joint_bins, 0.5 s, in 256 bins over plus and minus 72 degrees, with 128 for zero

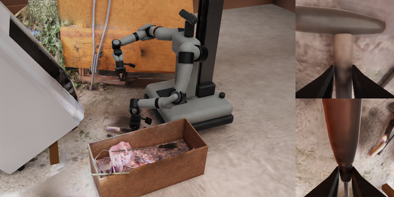R joints -6 75 -6 -112 -47 -72 -41, 348 -279 251, 2 35 -94, 10 93 35, 18. L joints -19 20 -48 -82 -111 -65 -40, 367 48 36, 5 0 -100, 44 90 2, 25. Camera 832 1478 1323, -30 -77 -56, -93 36 0

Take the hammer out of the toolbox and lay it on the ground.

128 128 128 128 128 128 128 0 127 126 128 130 127 127 128 125
